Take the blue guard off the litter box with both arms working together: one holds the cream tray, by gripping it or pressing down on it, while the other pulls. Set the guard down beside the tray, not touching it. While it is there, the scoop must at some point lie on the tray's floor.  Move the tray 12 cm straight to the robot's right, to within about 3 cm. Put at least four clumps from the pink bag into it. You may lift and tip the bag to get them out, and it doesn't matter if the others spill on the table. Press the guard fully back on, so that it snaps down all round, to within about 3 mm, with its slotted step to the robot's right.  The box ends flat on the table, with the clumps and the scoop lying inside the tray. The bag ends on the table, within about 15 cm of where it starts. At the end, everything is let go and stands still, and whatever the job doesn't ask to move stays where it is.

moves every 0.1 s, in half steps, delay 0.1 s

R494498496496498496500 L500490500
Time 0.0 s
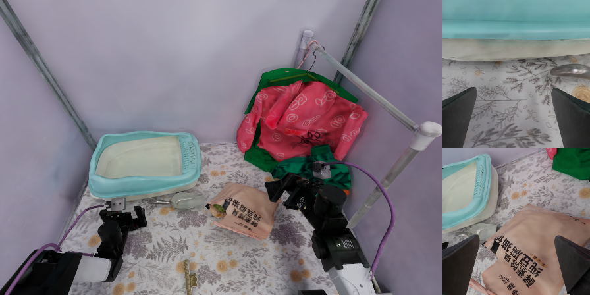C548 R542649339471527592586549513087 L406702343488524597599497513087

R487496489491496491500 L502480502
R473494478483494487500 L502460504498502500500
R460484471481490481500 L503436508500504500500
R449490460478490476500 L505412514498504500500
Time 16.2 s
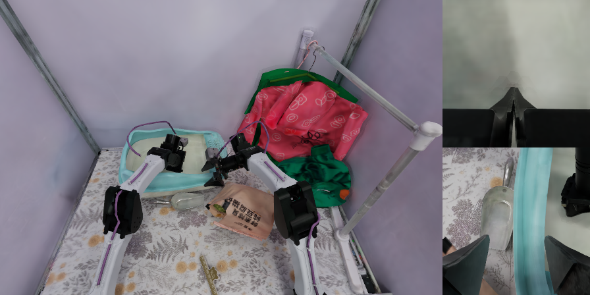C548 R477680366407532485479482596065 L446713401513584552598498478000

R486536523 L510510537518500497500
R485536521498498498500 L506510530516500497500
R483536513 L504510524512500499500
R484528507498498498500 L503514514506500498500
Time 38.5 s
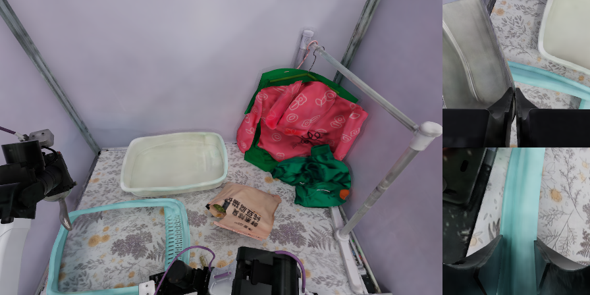C548 R436714277409540490478472593033 L385632333467560573591498542003

R487496511483510509490
R489500513482510507490
R487502511478508507490
R489500515482508505490
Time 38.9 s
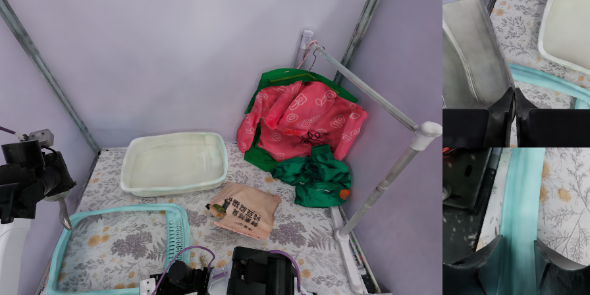C548 R436715275408538487479481596033 L385632333467560573591498542003

R489502515482508503490
R489504515484508503490
R489504515488508503490
R489502515494508502490
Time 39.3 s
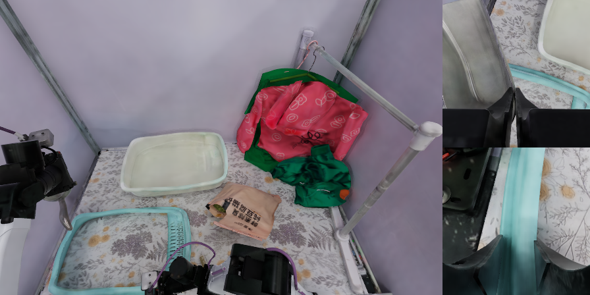C548 R436716276408536484479491597033 L385632333467560573591498542003

R489502513500508502490
R491502513500508500490
R491502513500508500490
R491502515502508500490
R493502514502508500490
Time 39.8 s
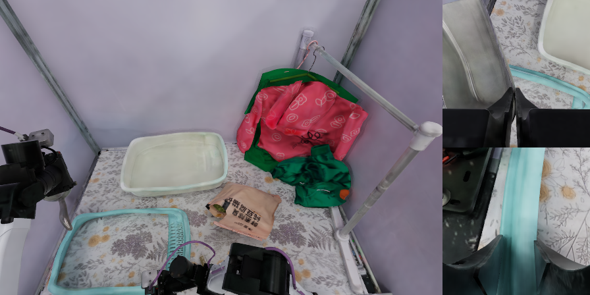C548 R435716276408535483479493598033 L385632333467560573591498542003

R495502512502508500490
R497502510502506500490
R499502510502506500490
R499502510
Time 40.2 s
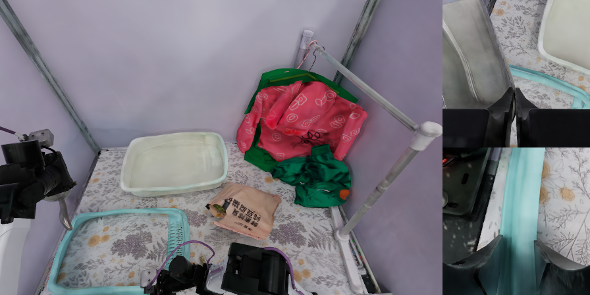C548 R434716276408535483480494598033 L385632333467560573591498542003

R499502508
R500502506
R502500504
hold
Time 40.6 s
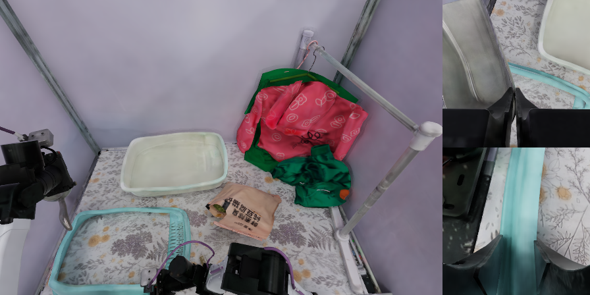C548 R434716277407535485482494598033 L385632333467560573591498542003

hold
hold
R502500502502500500532 L503504512498504500497
R502502502502500500533 L506508524498508502497
R502502500502500500531 L509514545494514504497
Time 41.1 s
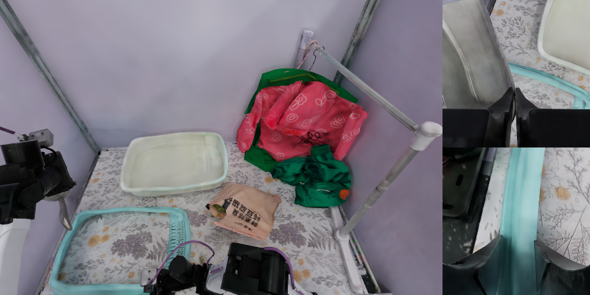C548 R434716277407535486482494598034 L385632333467560573591498542003

R505504492 L512526567490518505497
R509494489494496498500 L514534589487524507497
R511480489494496498500 L519540600485526509497
R517460489494496498500 L523540600487528511497
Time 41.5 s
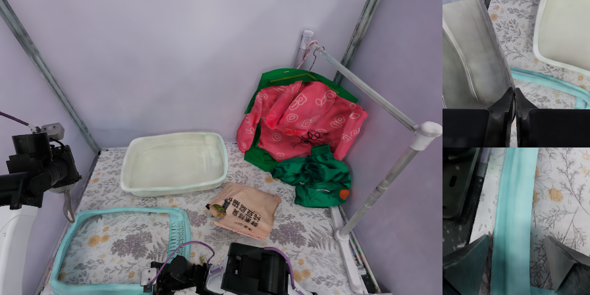C548 R434715279407534488484490598065 L387632339471561574593501536003

R525438490494498498500 L526534598489530511497
R537418488490500501500 L526536596489530511497
R545412489484504503500 L526536594489530511497
R561430492474510504500 L530542592489530511497
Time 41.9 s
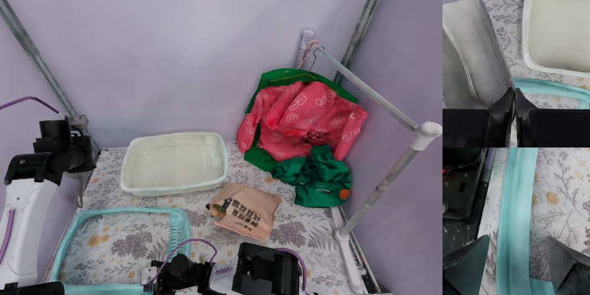C548 R436708278406534489484490598065 L391638354480565573598508520003

R571450493466514504500 L534548588489530511497
R583466494456520505500 L536552585489530511497
R582464495451524511500 L538554585489530511497
R578448499449528519500 L539556583489530509497
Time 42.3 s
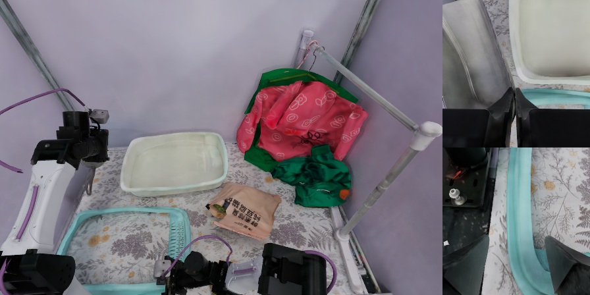C548 R447703278406533492492502600065 L397644367487568572599514505003

R574436503448530523500 L541560581489530509497
R572426509448530527500 L541564575491528509497
R569424511448530527500 L543568571491528509497
R571426515448530525500 L546570567491528509497
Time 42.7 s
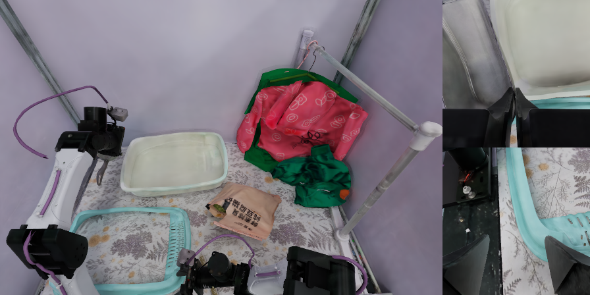C548 R460698279403526500506523597065 L403651378494571571598518491003

R571430515446530522500 L548570567491530509497
R573432515447530520500 L546576563491530509497
R575442515445528518500 L546580559491528509497
R575456515443528512500 L547584553491528509497
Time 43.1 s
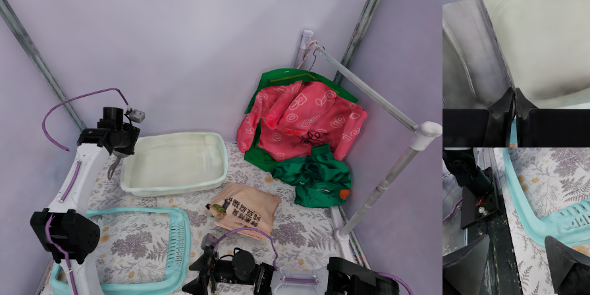C548 R470687283402516510516541590065 L409659387500572569595521478003

R575468517439526508500 L547584551493528510497
R575478517437526506500 L549586547493526508497
R575484517436526504500 L547588545495526508497
R571494513434522504500 L545592543496524506497
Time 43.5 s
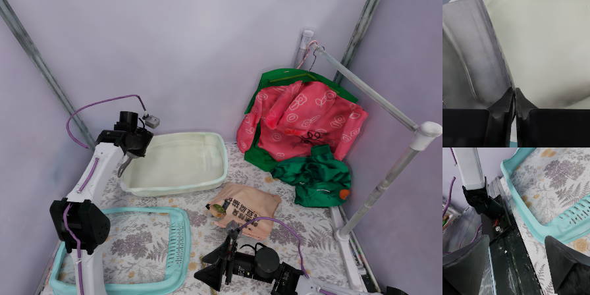C548 R481675288403506523522560577065 L416670393505575566591524465003

R569500513434522502500 L543594539496524506497
R563504512432520501500 L540602533496522506497
R559500510434518504500 L538612529494522506497
R555490510435518508500 L535620520492520505498
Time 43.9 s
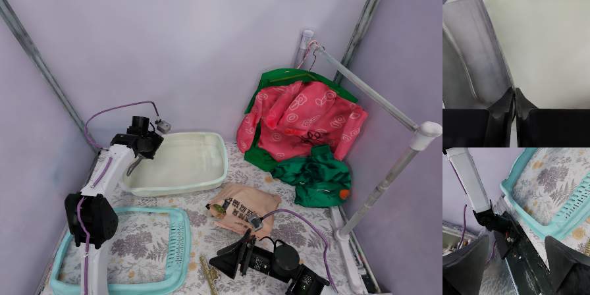C548 R494669294408507539530579554065 L424681400511575565585527454003

R551480509437518512500 L531628516490518505497
R549480509437518514500 L523628510490514503497
R546484507437516514500 L520624505492510503497
R544488507439516516500 L512610501492508501497
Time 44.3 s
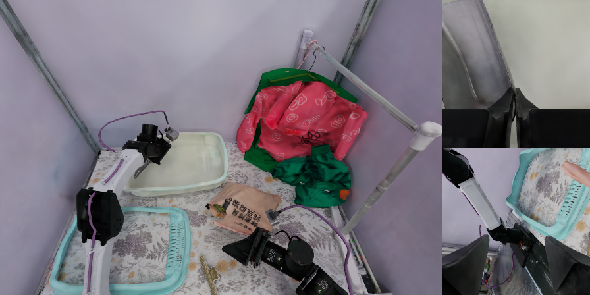C548 R503665299415511551530591530065 L428694403514577563580528448003

R540492505439516516500 L508598501494506502497
R536498502441516518500 L506588498496504500497
R534500500441516518500 L504584494494502500497
R530506500443518520500 L503578492494502500497
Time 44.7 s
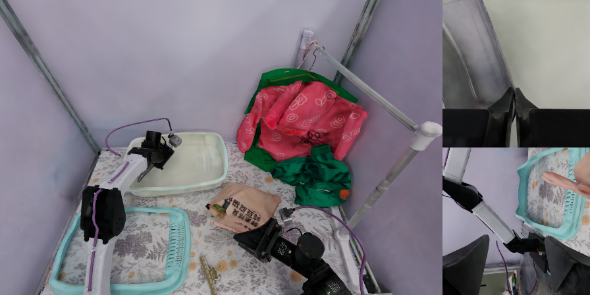C548 R511664303421519559526597504065 L429703404515577562579529446003

R528510502445518520500 L505568492492502499497
R524518500444520522500 L503560490492502499497
R524522500446522522500 L503554488492502501497
R520532499446522522500 L503552486490502501540
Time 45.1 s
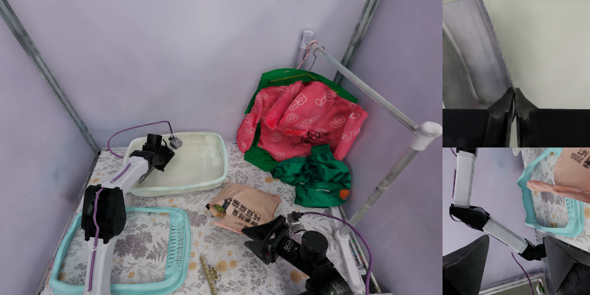C548 R516667306428528564518596478065 L429706404515576564579529446003

R518542499446524522500 L501552484490502501540
R516552501449524521500 L501554482488502501534
R514564501451524519500 L499554480486500501500
R512564501455522515500 L500542474486500501500
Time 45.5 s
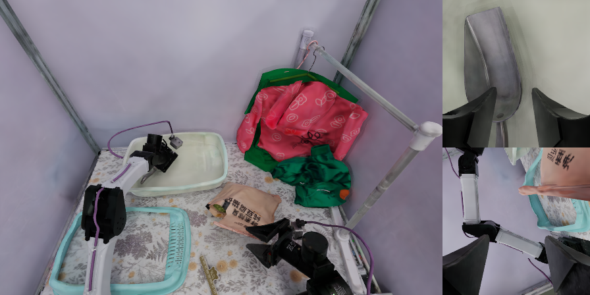C548 R519671306432534565506591458065 L429706405515575565579530446042

R510558501461520513500 L498522474488500501500
R506538498471514510500 L496486472490500499500
R504526496481508509500 L494452474494500500500
R500518494486504505500 L482424465496498496500
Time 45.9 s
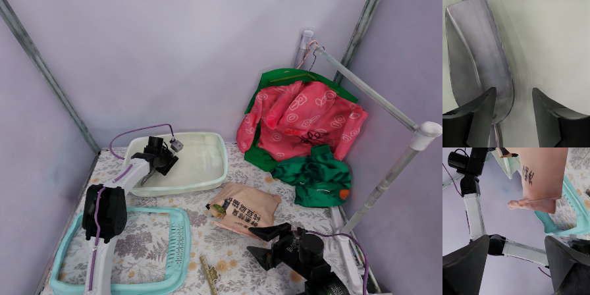C548 R521677308437541566498584446065 L429710403515578561579529445043

R499516492488500505500 L477396458500496494500
R499516492490500503500 L480394467504496494500
R499516492490500503500 L464386464507492490500
R499516492490500503500 L451396459507490488500
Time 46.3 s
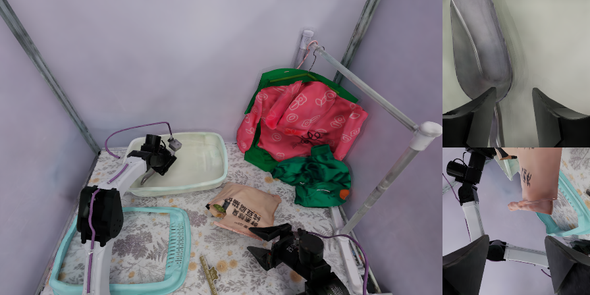C548 R521678308437541566496583445065 L429702399516578561579527445043

R498510494494500504500 L445418450501490488500
R498504496 L439416448503488486500
L441408448505486484500
L442404442505486482500
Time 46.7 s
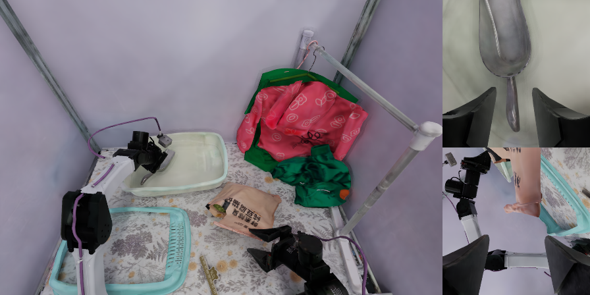C548 R521679307438543565495581442065 L421693395516576563582526448043

L459418455505488484500
L459418455505490484500
L457422451503490484500
L450422441501488484500
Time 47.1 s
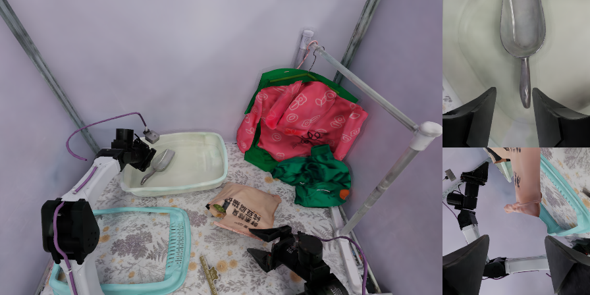C548 R521679307438543565494581442065 L414684391516573567585524453043

L455430447501488486500
L456422445503488484506
L460424443503490484506
L452422437501490482500
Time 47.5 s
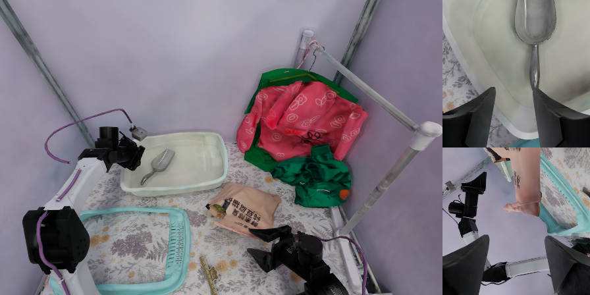C548 R521679307437543565495581442065 L406675385516570569588521458046

L462436445499490484500
L460432443501490484500
L462430441501490482500
L462426439503490482500
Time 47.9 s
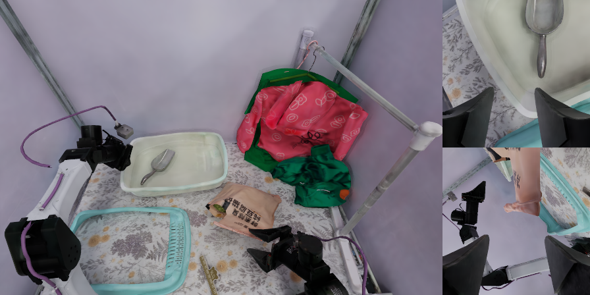C548 R521679307437543565495581442065 L399668380517569571591517462048

L450418435505486480500
L450414435507486478500
L466428444507490480500
L468442446507488480500
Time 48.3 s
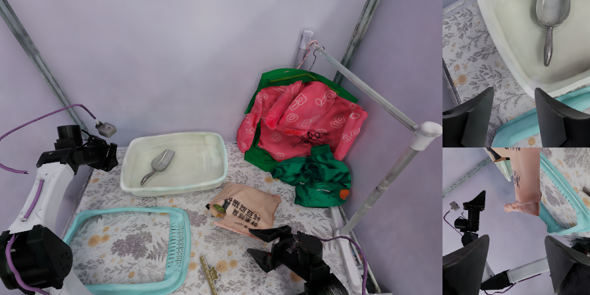C548 R521679307437543565495581442065 L391661375516566573593513467048

L473454448507488480500
L477464450505488480500
L477476452505488480500
L483482461507490480500
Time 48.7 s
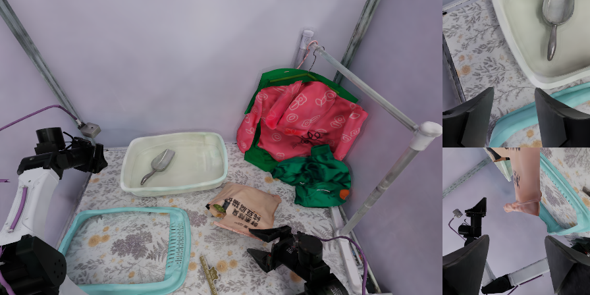C548 R521679307437543565495581442065 L384656368516563576596508474048

L486488467507490482500
L488482475509492485500
L493474484511494489500
L497474486513494489500
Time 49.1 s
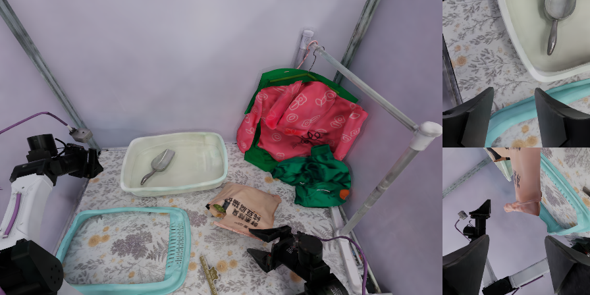C548 R521679307437543565495581442065 L381659365516562576598502478048

L497478484511494491500
L495482484511494491500
L493482485511494491500
L495478488511494493500
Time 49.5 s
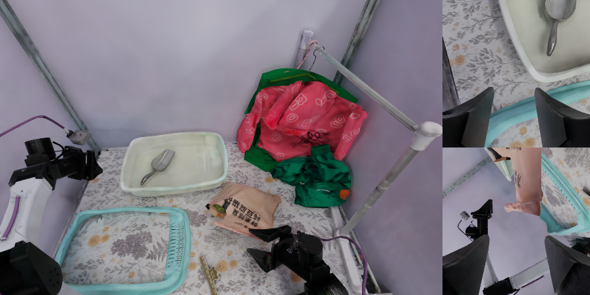C548 R521679307437542565495581442065 L380660364517561578598500480048

L499474490509496493500
L503468490508498495500
L503468490508498495500
L501470490508498497500
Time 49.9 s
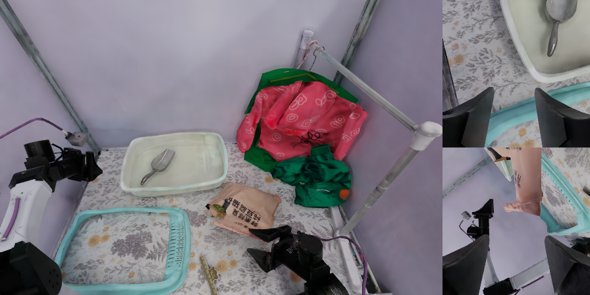C548 R521679307437542565495581442065 L380661364517560579598498481048

L501470488506498496500
L501474490506498496500
L501484492
L502496496
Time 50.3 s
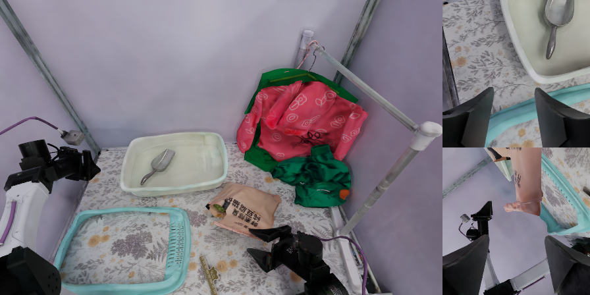C548 R521679307437542565495581442065 L380657362516557581598498481048

L502506500
L500508500
L500508500
L500508500
